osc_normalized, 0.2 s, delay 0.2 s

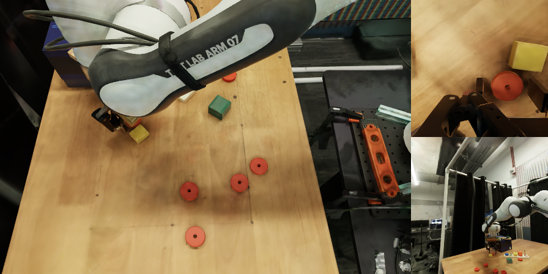R 723 23 12, 0 0 -100, 55 83 0, 54. Camera 545 335 554, 2 -45 -89, -100 -6 0

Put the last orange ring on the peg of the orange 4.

[0.000, 0.000, 0.000, 0.000, 0.000, 0.000, 0.67]
